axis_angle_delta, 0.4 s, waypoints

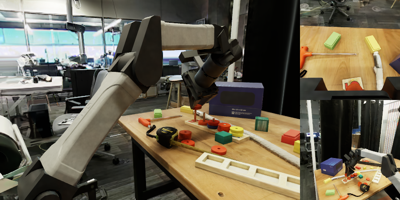R 508 134 75, 19 75 -63, 98 -15 11, 33. Camera 14 -326 234, 54 82 -20, 83 -55 -2

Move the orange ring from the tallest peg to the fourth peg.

position: 0.1 -2.3 1.1; rotation: 0.04 -0.83 0.56 7.8; gripper: 1.8
